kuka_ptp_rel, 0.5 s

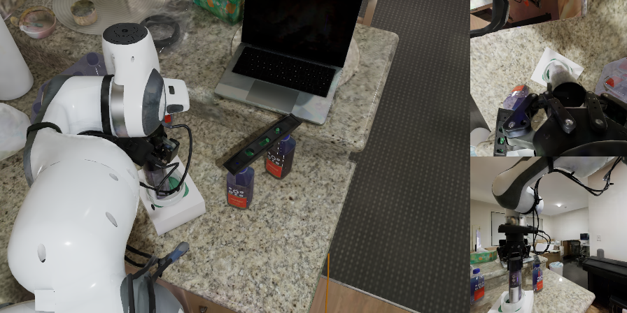R joints -1 -10 22 -125 6 116 35, 460 196 235, -1 2 -100, 26 96 1, 51. Camera -10 -130 1034, 54 16 -83, 29 -96 0

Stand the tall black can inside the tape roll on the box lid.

PTP_REL {A1 0.26, A2 0.08, A3 -0.27, A4 0.14, A5 -0.17, A6 -0.05, A7 0.07}
GRIP(10.9)
